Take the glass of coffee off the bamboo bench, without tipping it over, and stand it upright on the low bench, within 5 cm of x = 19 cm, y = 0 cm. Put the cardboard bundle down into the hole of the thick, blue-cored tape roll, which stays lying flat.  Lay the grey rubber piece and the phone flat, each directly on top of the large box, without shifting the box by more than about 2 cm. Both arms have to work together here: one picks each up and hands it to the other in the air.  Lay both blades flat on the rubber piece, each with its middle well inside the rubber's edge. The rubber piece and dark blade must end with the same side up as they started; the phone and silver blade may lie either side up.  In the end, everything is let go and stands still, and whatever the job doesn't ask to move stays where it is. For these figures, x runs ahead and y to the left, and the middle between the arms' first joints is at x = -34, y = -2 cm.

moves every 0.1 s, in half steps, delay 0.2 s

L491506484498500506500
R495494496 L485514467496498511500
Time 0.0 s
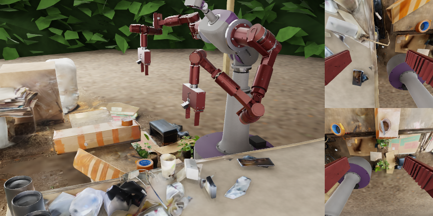C520 R465635795500600501466499594092e487568882 L533647602498600498466502594092e603629585

R495494496 L474524439490496520500e562484465
R496496499 L462532420488496526500e579484465
L457538403487496529500
L454540400486496533500
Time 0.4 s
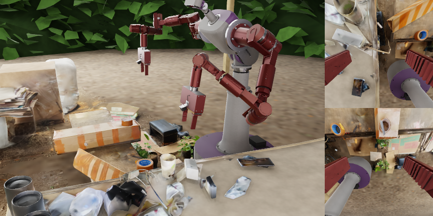C520 R465635795500600501466499594092e488568882 L527650593485599493465501594092e611627581

L459538404486496531500
L464536412490496528500
L471530429492498523500
L478526443492498516500
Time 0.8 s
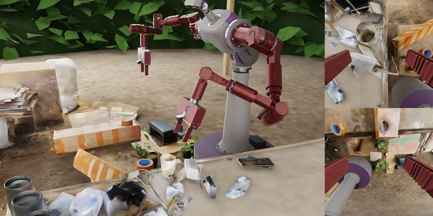C520 R465635795500600501466499594092e488568882 L516656574462591484463500593092e627626579

L487520461494498511500
L493516474495498507500
L499510487
L502506494
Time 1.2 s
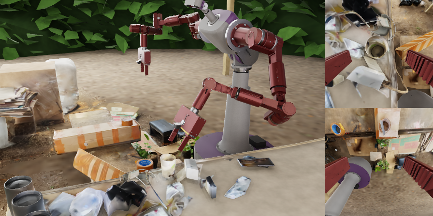C520 R465635795500600501466499594092e488568882 L511660564451585480461500592092e634627581

L503504497
L503504497
L503504497
L503504499
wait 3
L493520495
L486540493
L481554493
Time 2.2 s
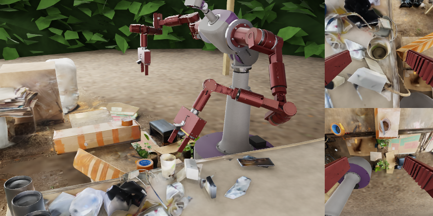C520 R465635795500600501466499594092e488568882 L511661562450584478461501592092e635627581

L477560492
L477560492
L477556492
L483540494
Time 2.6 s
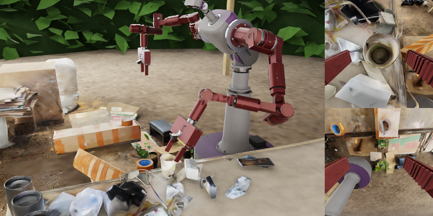C520 R465635795500600501466499594092e488568882 L507673560451584478461501592092e633629583

L488528498
L494514500
hold
hold
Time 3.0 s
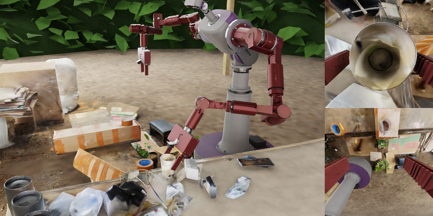C520 R465635795500600501466499594092e488568882 L504681558451585478461501592092e631631585

hold
L500500500501500498494
L500500500501500498494
L498498499500500500489
L500500500500500500489
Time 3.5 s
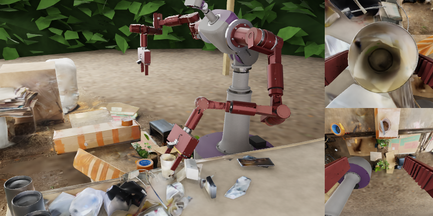C520 R465635795500600501466499594092e488568882 L504681558451585478461501592088e631631585

L500500500500500500489
L500500500500500500489
L500500500500500500489
L500500500500500500489
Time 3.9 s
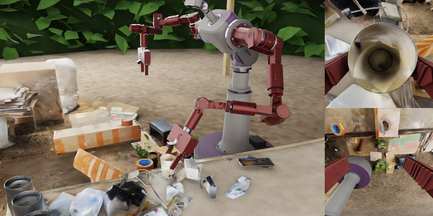C520 R465635795500600501466499594092e488568882 L504681558451585478461501592072e631631585

L500500500500500500489
L500500500500500500489
L500500500500500500494
L500500500500500500494
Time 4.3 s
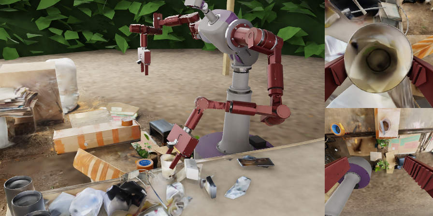C520 R465635795500600501466499594092e488568882 L504681558451585478461501592066e631631585

L500500500500500500494
L500500500500500500504
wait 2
L499482502
L499462504
L493444514
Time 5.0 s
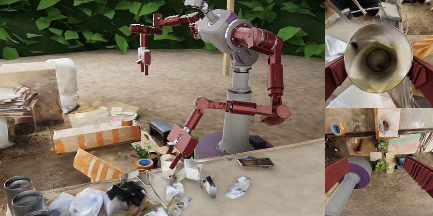C520 R465635795500600501466499594092e488568882 L504680559452585479461501592066e630631585

L489432524500502500500
L483448541500506500500
L476462553499508502500
L468482576500510500500
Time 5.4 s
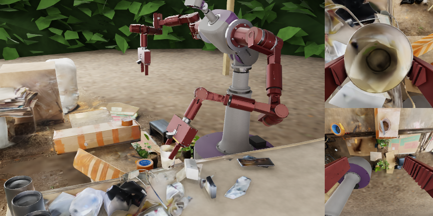C520 R465635795500600501466499594092e488568882 L502670563452585479462501593066e627630584

L461496594500514500500
L456506607500516500500
L455510609500516500500
L455516611501516503500
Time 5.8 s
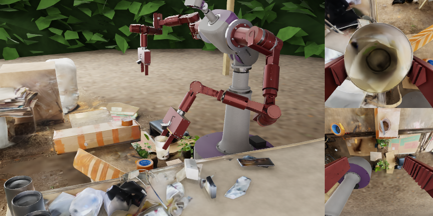C520 R465635795500600501466499594092e488568882 L496667580450585484471501596066e620632586

L455524609501516503500
L458538608500516500500
L459546604500516500500
L461558599500518500500
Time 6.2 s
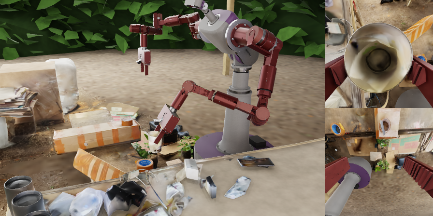C520 R465635795500600501466499594092e488568882 L486672603448585490482501598066e611636593

L463566595500518500500
L465574589500516500500
L466580586500516500500
L469580584500516500500
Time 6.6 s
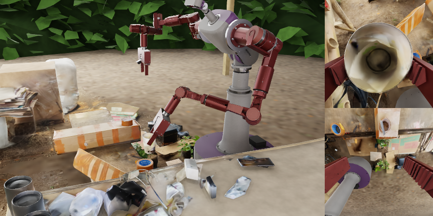C520 R465635795500600501466499594092e488568882 L478685624447585496494501600066e604639602

L469582584500516500500
L467582584500516500500
L468582580500514500500
L469578584502516501500
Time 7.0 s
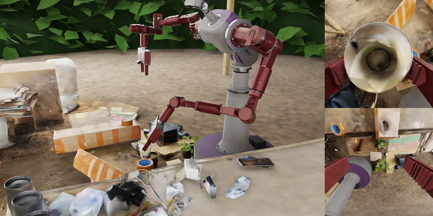C520 R465635795500600501466499594092e488568882 L472703641448585502506501600066e598642611

L469580584502516501500
L472584571500512500500
L477584562500510500500
L486588544500506500500
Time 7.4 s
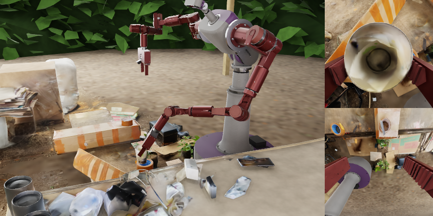C520 R465635795500600501466499594092e488568882 L465721658448585509517500599066e590642621

L493592530
L499582521
L499568521
L499550519
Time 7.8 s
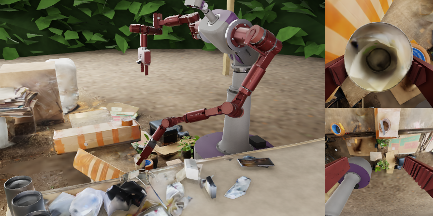C520 R465635795500600501466499594092e488568882 L463740666449585510521501598066e584642632

L501536515
L499522508
L498512506
L497504503
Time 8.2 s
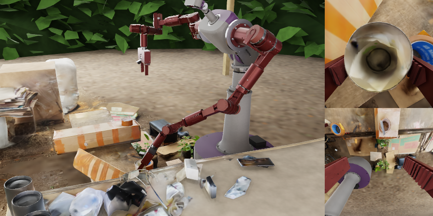C520 R465635795500600501466499594092e488568882 L463751668449585510521501598066e580641639

hold
hold
hold
L505500504
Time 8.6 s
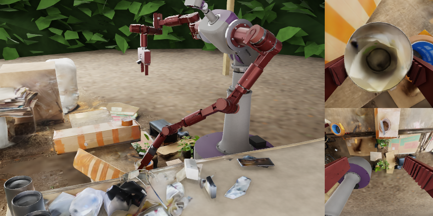C520 R465635795500600501466499594092e488568882 L463751669448585510521501598066e579640641

L510502508
L506502507
hold
hold
hold
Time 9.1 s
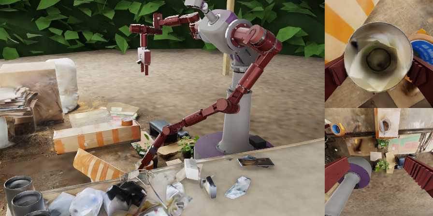C520 R465635795500600501466499594092e488568882 L464751670448585510521501598066e580641641

L500500500500502500526
L500500500500502500526
L500500500500500500511
hold
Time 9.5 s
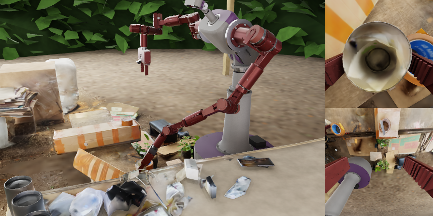C520 R465635795500600501466499594092e488568882 L464751671448585511521501598086e580641641

hold
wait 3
L507480498
L514460497
L527432484498502499500
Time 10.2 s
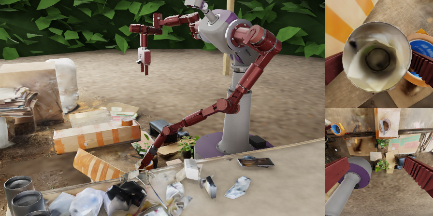C520 R465635795500600501466499594092e488568882 L464750671448585511522501598091e581641639

L536408477
L531398456494512498500
L525398439491520495500
L514400422489524494500
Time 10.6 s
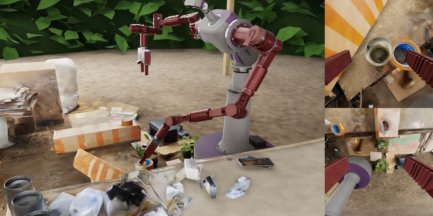C520 R465635795500600501466499594092e488568882 L469734668449585511525502597091e589643627

L509402418488526493500
L505404419488526493500
L503402416488528493500
L504402414487528495500
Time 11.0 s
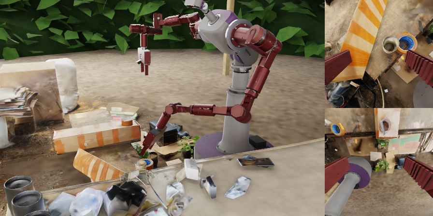C520 R465635795500600501466499594092e488568882 L473713653456589513543508590091e591638608

L504402414485528494500
L502408409486528493500
L499412406488528493500
L498424397486528493500
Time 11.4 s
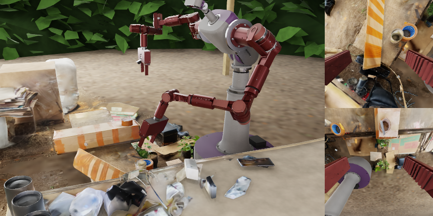C520 R465635795500600501466499594092e488568882 L474693635463592513562514577091e587628593

L493432391486530493500
L490446383486530493494
L488456378486530493494
L486470376486528493493
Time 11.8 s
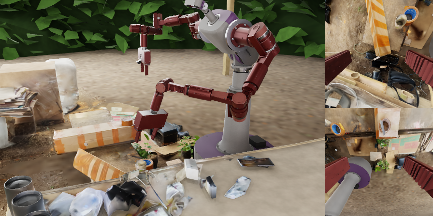C520 R465635795500600501466499594092e488568882 L474678613471595511579517558090e582616582

L483480374488526493495
L480490375488526493493
L480496375488526493494
L481498384488526493493
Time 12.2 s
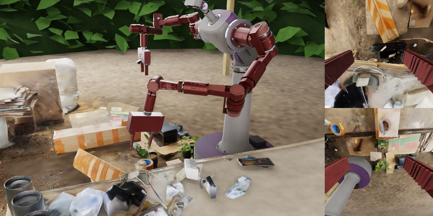C520 R465635795500600501466499594092e488568882 L471673587478597506591518537081e577606577

L480498392489524496495
L483502415491518497495
L487506431493514495500
L491522456497510497500
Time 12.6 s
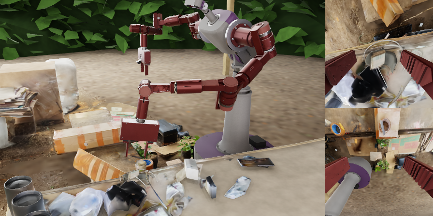C520 R465635795500600501466499594092e488568882 L468674562483599501597516517073e569598578

L495536475498504499500
L497536490
L499530497
L499516502
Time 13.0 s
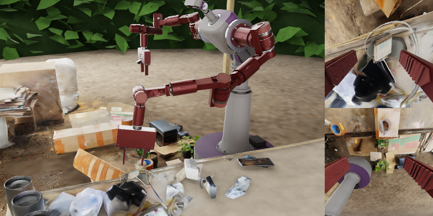C520 R465635795500600501466499594092e488568882 L466678553485599499598515511071e563596582

L502504501
hold
hold
hold
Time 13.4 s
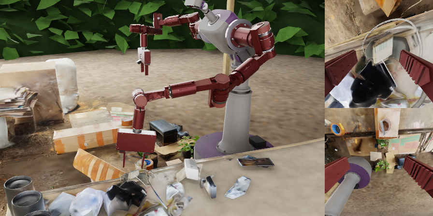C520 R465635795500600501466499594092e488568882 L465681554485599499598515511071e562597583

hold
L503516499498502499500
L504530495499504497500
L506542496
L502544501501504498500
L502534501
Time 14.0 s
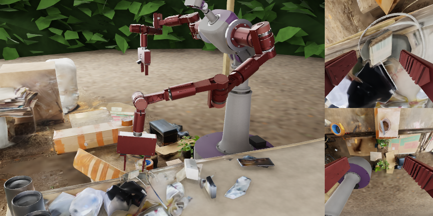C520 R465635795500600501466499594092e488568882 L466685552486599499599514509071e561598585

L499524502
L499510502
hold
hold
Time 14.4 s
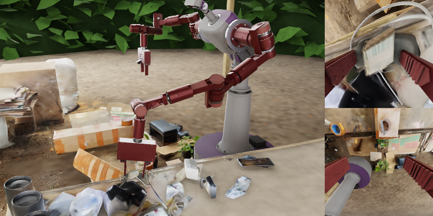C520 R465635795500600501466499594092e488568882 L466692553486599499599514507071e558599589

hold
hold
L500500500500500500495
L500500500500500500495
L500500500500500500490
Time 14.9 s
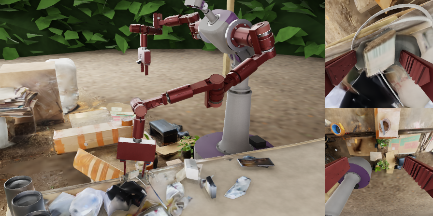C520 R465635795500600501466499594092e488568882 L466692553486599499599514507070e558599589

L501500498500500500490
L500500500500500500490
L500500500500498500490
L500500500500500500490
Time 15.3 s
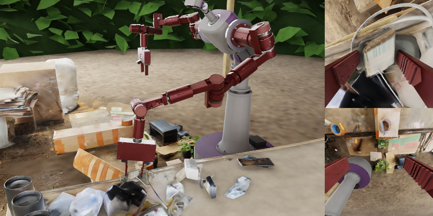C520 R465635795500600501466499594092e488568882 L466692553486599499599514507057e558599589

L500502500500500500490
L500500500500500500490
L500500500500500500490
L501500498500500500495
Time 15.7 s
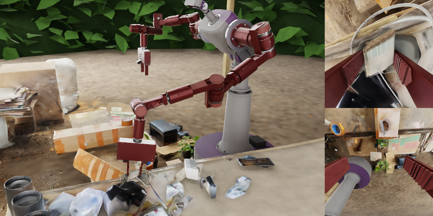C520 R465635795500600501466499594092e488568882 L466692553486599499599514508045e558599589

L500500500500500500495
L500500500500500500495
L500500500500500500505
hold
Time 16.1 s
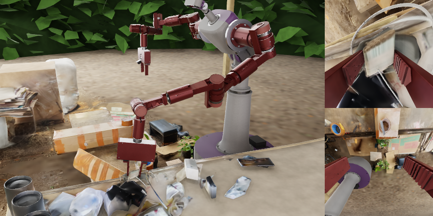C520 R465635795500600501466499594092e487568882 L466692553486599499599514508045e558599589

hold
R502508484496500499500 L500482504
R501514468494500500500 L498462510
R500520447488500498500 L500448523502500501500
R503528433484500496500 L501442537504498501500
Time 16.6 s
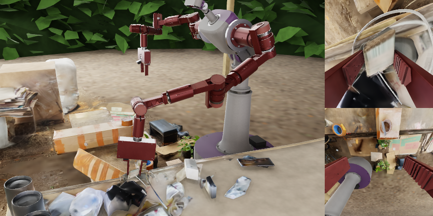C520 R465636793500600499466501594092e487569881 L466690554487599500599513507045e559599587

R505536419482502496491 L502456552508498503500
R504540410481502495491e479524465 L501472566509496503500
R503540405479500494492e479524465 L503488591514494503500
R503540405481500495494 L502498610518494502500
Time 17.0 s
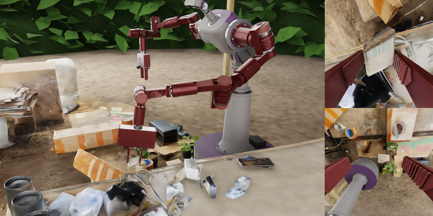C520 R465642777502599487467513594086e484574876 L466679564485599503598515510045e565599582

R504540403481500495493 L503504618520494503500
R508542405479500494494 L502504620521494506500
R506540404479502494493 L504506621521494506500
R506542404479502494494 L504508623522494504500
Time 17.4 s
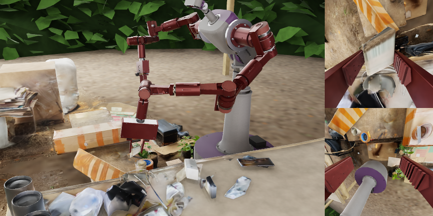C520 R465650757506596472469529590078e480582867 L466678586482597515597516517045e570605582

R506540404478500496492 L504512623520494503500
R506540404478500496494 L504516621519494505500
R506542404479502494493 L504518621521494506500
R505540406481502495494 L505520619520494503500
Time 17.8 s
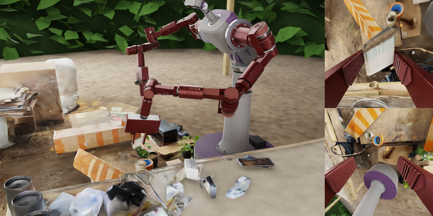C520 R466659737508590456471544585069e479592859 L467680612477593529596516524045e574613585

R506540404481500495493 L504522621520494503500
R505540406479500494494 L505522619519494505500
R505540406479502494493 L506522622521492506500
R507538407481502495494 L506522622522492504500
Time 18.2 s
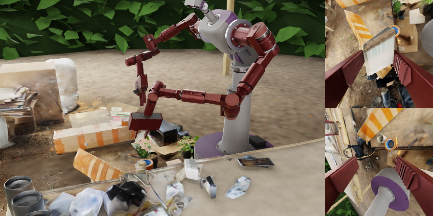C520 R466667716511581443473558577061e481604848 L467684637472587542594515531045e577622592

R506532419482500496494 L507520609518494502500
R507530430485500494495 L506518605518496504500
R505524446489502496500 L505514585516496504500
R503516456491502497500 L504512570512496502500
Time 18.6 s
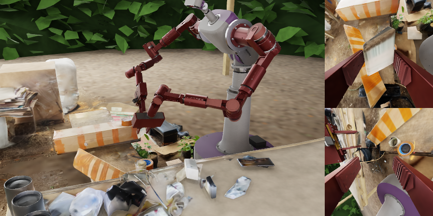C520 R467675698513572432475569568053e484614837 L468688662467579552592513538045e581630601

R502514467492500497500 L502508548508498501500
R502512473494500498500 L501506532506498500500
R501506485 L501504515
R501500496 L500502504
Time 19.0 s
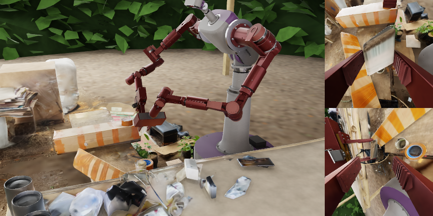C520 R467678690514568428477573564052e487619831 L469690675465574558590511541045e583634607

hold
hold
R500510487500500500494
R501522475500500500494
R505534459498500499495
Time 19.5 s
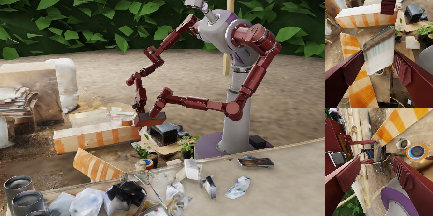C520 R467679688514567427477574563051e488620828 L469690676464573558590511542045e583635607

R504542450
R506538455
R508530462
R508522473
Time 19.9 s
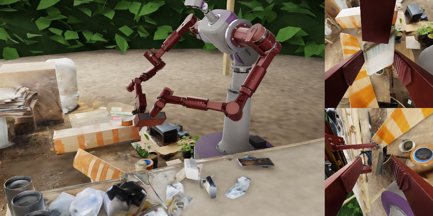C520 R468686680514566426477574563046e490623820 L469690676464573558590511542045e583635607

R505516481
R502508490
hold
hold
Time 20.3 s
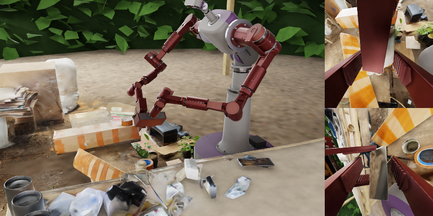C520 R469690675514566426478575563046e492624814 L469690676464573558590511542045e583635607

hold
R500500500500500500495
R502500501500500500495
R502500501500500500490
R500500500500500500490
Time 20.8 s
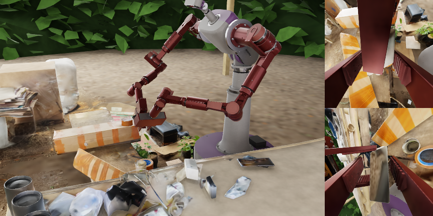C520 R469690674514566426478575563043e492625814 L469690676464573558590511542045e583635607

R500500500500500500490
R500500500500500500490
R500500500500500500490
R500500500500500500490
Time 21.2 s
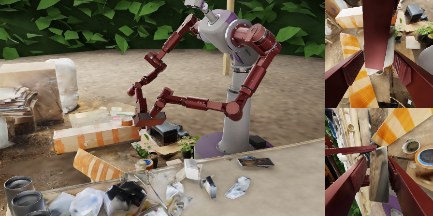C520 R469690674514566426478575563029e492625814 L469690676464573558590511542045e583635607

R500500500500500500490
R500500500500500500490
R500500500500500500491
R500500500500500500495
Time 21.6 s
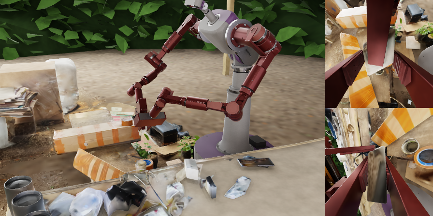C520 R468691675514567427477574563019e492625814 L469690676464573558590511542045e583635607

R500500500500500500495
R500500500500500500495
R500500500500500500505
hold
